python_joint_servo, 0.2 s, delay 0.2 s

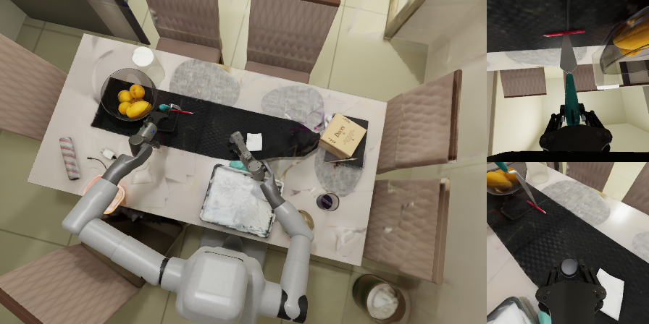R joints 46 9 -58 -69 42 37 -2, 573 125 116, 57 59 -57, 72 -69 0, 38. L joints -109 72 126 -86 76 -15 -13, 608 456 241, 83 3 -56, -3 100 0, 29. Camera 277 -4 1354, 16 4 -99, 24 -97 0
right.servo_j([0.796, 0.151, -1.013, -1.211, 0.742, 0.644, -0.035])
right.gripper.move(0.038)
left.servo_j([-1.899, 1.259, 2.208, -1.506, 1.318, -0.258, -0.231])
left.gripper.move(0.029)

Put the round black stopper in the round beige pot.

right.servo_j([0.808, 0.160, -1.035, -1.210, 0.773, 0.633, -0.048])
right.gripper.move(0.000)
left.servo_j([-1.975, 1.465, 2.212, -1.723, 1.403, -0.338, -0.278])
left.gripper.move(0.000)
